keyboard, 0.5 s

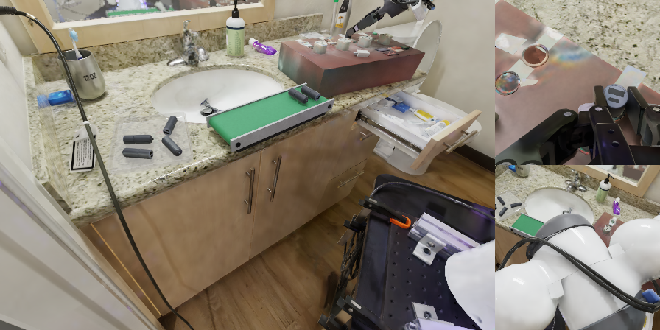R 375 237 924, -64 69 34, 50 4 86, 22. Camera 354, 3 70 71, 100 -4 0

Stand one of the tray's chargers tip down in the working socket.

> w2 x22
